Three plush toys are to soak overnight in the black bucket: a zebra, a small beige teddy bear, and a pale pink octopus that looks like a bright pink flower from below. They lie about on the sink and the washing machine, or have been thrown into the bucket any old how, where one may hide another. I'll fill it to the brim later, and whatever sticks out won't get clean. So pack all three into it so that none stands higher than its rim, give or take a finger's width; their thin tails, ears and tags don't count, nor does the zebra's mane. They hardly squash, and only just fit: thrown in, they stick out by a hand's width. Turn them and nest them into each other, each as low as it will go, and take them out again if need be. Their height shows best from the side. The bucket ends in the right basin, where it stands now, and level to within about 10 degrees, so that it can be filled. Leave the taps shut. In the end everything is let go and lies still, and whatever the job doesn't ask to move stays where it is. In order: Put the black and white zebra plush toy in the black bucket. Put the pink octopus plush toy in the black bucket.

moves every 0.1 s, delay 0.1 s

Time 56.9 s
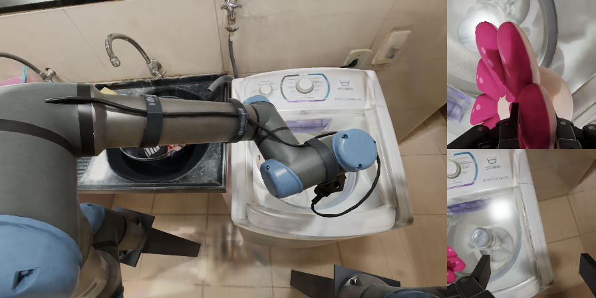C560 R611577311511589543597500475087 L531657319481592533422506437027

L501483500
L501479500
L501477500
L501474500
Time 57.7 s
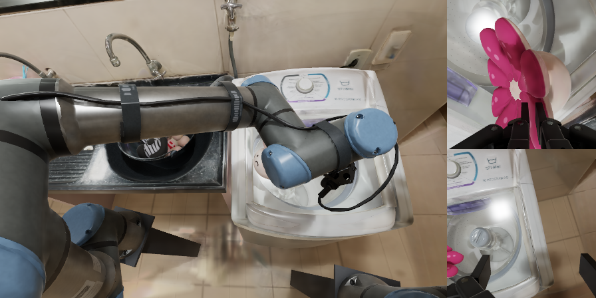C560 R611577311511589543597500475087 L531644319481592533423506437004

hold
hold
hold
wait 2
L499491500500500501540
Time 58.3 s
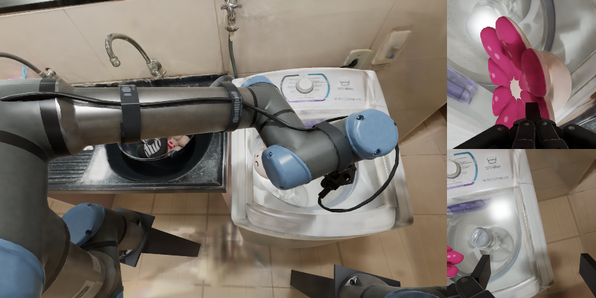C560 R611577311511589543597500475087 L532644319481592534422507437000

L498483500500501501540
L497476501499501501540
L496476500499502501540
L492480500499502503527
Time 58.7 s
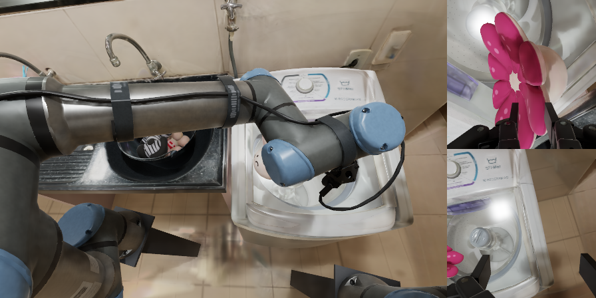C560 R611577311511589543597500475087 L531638319480592533422505438034

L488485499499503504515
L490497502499503503500
L493506504
L494514506
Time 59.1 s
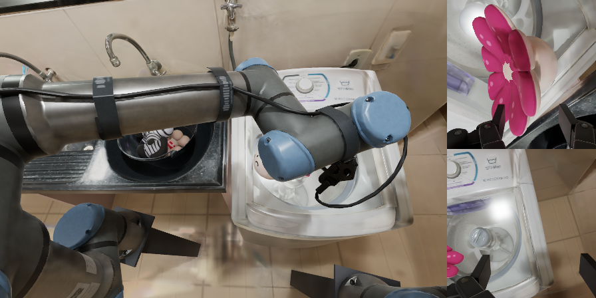C560 R611577311511589543597500475087 L527634319478592533420502441056

L495515506
L496515507
L496515507
L496514506
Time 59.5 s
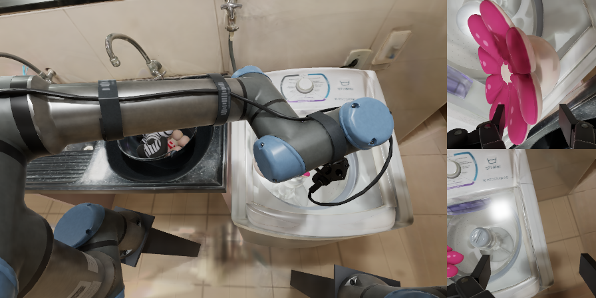C560 R611577311511589543597500475087 L526639320478592533419502441056

L496513505
L497511505
L497510505
L498509504
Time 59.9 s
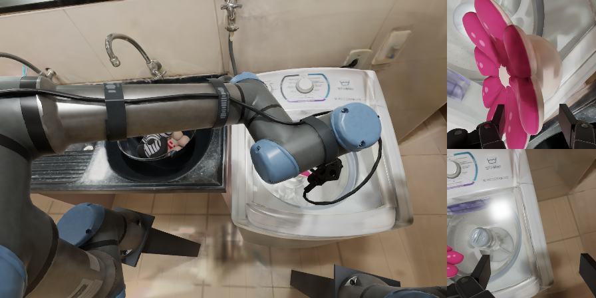C560 R611577311511589543597500475087 L525643322478592533419502441056

L498509504
L498509504
L497508504
L497507503
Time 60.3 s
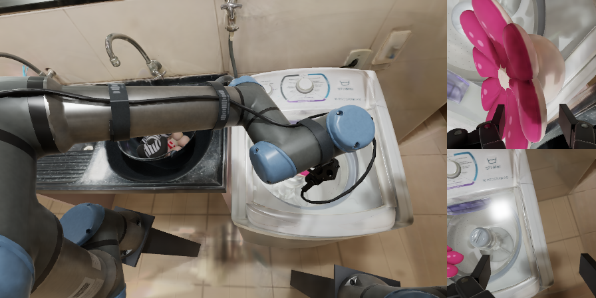C560 R611577311511589543597500475087 L524646323478592533419502441056

L498506503
L499506503
L499506503
L498505502
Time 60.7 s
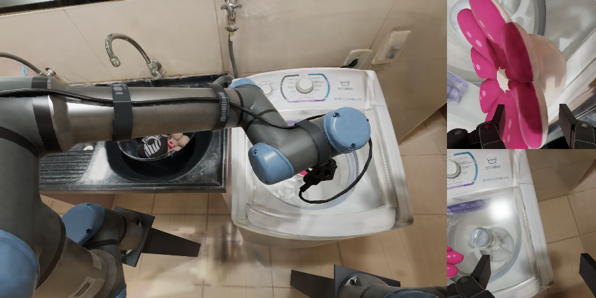C560 R611577311511589543597500475087 L524648324478592533419502441056

L498505502
L498504502
L499504503
L499504503
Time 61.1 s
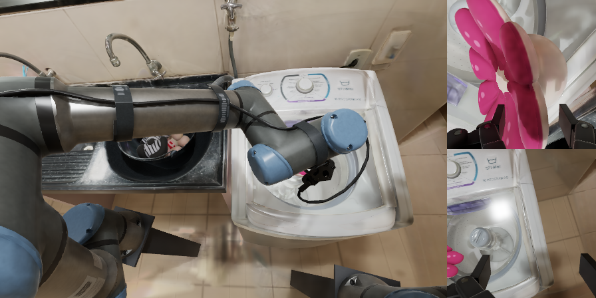C560 R611577311511589543597500475087 L523649324478592533419502441056

L499504502
L498504502
L498504502
L499504502
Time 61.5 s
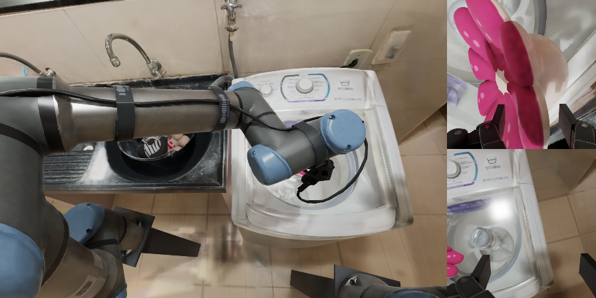C560 R611577311511589543597500475087 L523650324478592533419502441056

L499504502
L499504502
L498504502
L499504502
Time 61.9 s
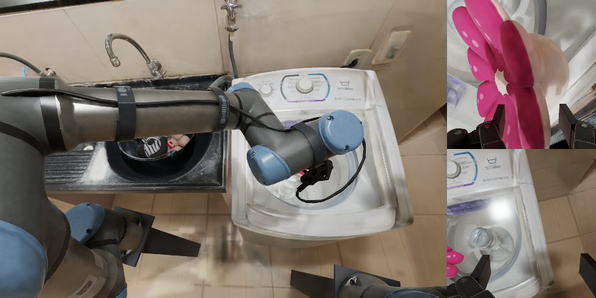C560 R611577311511589543597500475087 L523651325478592533419502441056

L499503502
L499502502
hold
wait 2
L500500500500500500460
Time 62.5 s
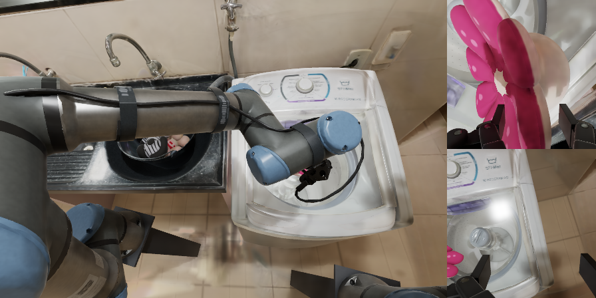C560 R611577311511589543597500475087 L522652325478592533419502441056

L500500500500500500460
L500500500500500500460
L500500500500500500463
L500500500500500500470
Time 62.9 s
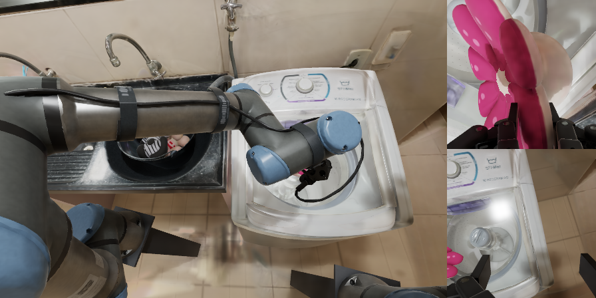C560 R611577311511589543597500475087 L522652325478592533419502441029

L500500500500500500471
L500500500500500500472
L500500500500500500472
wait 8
L501498500
L501495499
L501492499
L502491498
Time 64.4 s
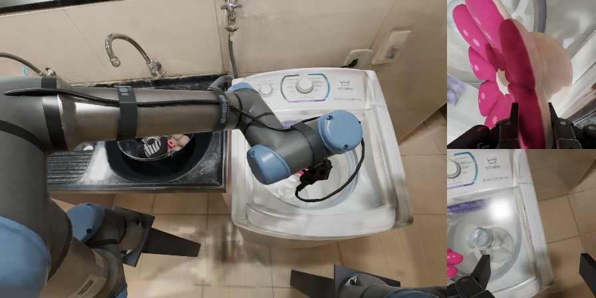C560 R611577311511589543597500475087 L522651325477592533419501441027

L502492499
L502495499
L501497500
L501498499
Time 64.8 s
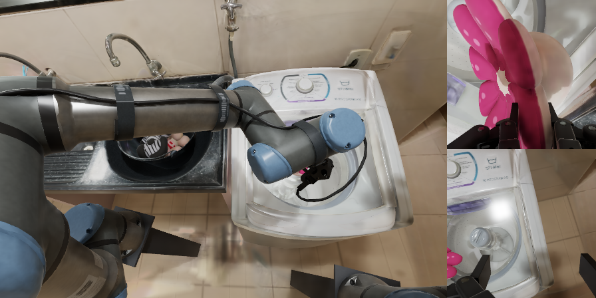C560 R611577311511589543597500475087 L523650325477592533419501441027

L501498499
L501498499
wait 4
L500491500
L500481501
